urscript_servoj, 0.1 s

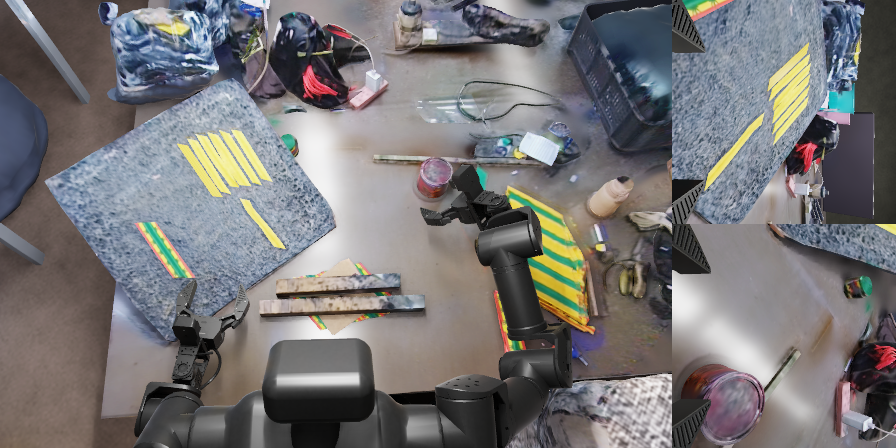R joints -23 -42 7 -99 -9 54 53, 591 -305 125, 54 46 -71, 68 -73 5, 108. L joints 48 13 11 -143 15 16 -3, 373 242 138, 95 -12 -28, -13 -99 0, 108. Camera -18 -29 1301, 41 -1 -91, -3 -100 0
servoj([-0.4014, -0.7383, 0.1220, -1.7315, -0.1592, 0.9391, 0.9326]) # right
rq_move(0) # right
servoj([0.8374, 0.2252, 0.1850, -2.5006, 0.2563, 0.2786, -0.0509]) # left
rq_move(0) # left

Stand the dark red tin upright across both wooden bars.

servoj([-0.4176, -0.6955, 0.0797, -1.6364, -0.1607, 0.9083, 0.8870]) # right
rq_move(1) # right
